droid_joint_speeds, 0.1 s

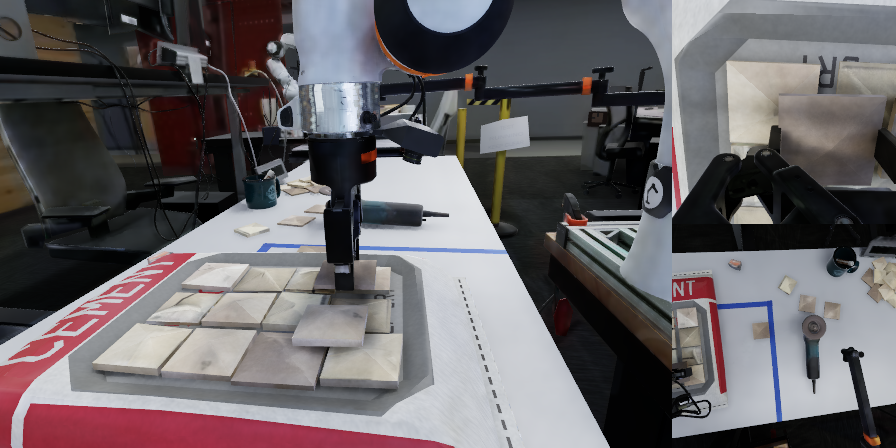R joints 25 6 -15 -156 3 162 2, 397 66 107, 0 0 -100, -9 100 0, 70. Camera 307 488 310, 22 -92 -31, -97 -22 -6

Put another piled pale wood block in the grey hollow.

[0.01, 0.00, 0.00, 0.00, 0.00, 0.00, 0.02, 0.46]
